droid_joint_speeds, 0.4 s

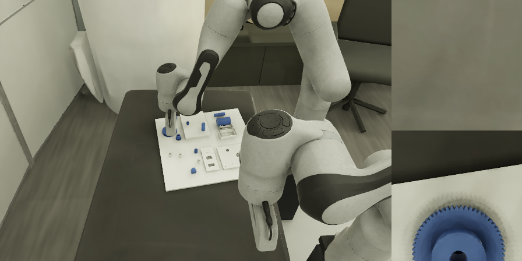R joints -4 31 -3 -128 4 158 34, 528 -326 44, -1 0 -100, 0 -100 0, 49. L joints -1 -37 -1 -160 1 119 44, 318 245 304, -6 3 -100, -1 -100 -3, 77. Camera 469 584 919, -3 -71 -71, -100 4 0

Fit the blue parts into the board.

[0.00, 0.04, 0.00, 0.02, 0.00, 0.02, 0.00, 0.37, 0.00, 0.00, 0.00, 0.00, 0.00, 0.00, 0.00, 0.01]
